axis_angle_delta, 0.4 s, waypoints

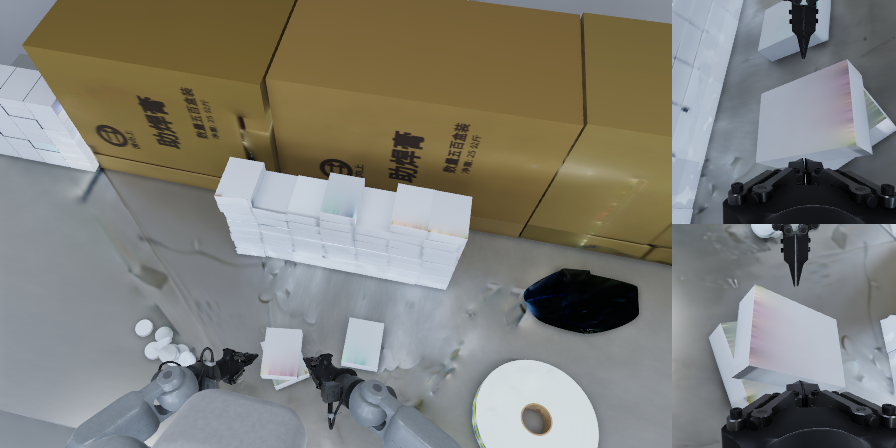R 390 18 104, 38 65 -66, 80 13 59, 2. L 369 153 106, 59 -41 -70, -79 -13 -59, 4. Camera 7 -169 1511, 50 12 -86, 22 -98 -1

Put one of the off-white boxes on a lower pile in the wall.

right position: 0.1 0.3 -1.6; rotation: 0.79 -0.43 0.43 0.1; gripper: 0.2
left position: 0.0 -0.3 -1.7; rotation: -0.29 0.83 0.48 0.2; gripper: 0.2
